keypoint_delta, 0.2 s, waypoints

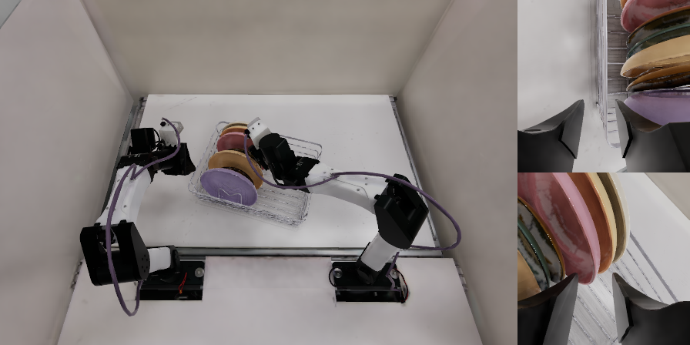R 24 758 522, -32 48 82, 77 -36 52, 37. L -237 793 481, 41 70 59, 91 -31 -28, 35. Camera 940, 0 87 50, 100 0 0

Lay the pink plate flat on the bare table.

R490510517503494505497498499 L512523496492501504500495504
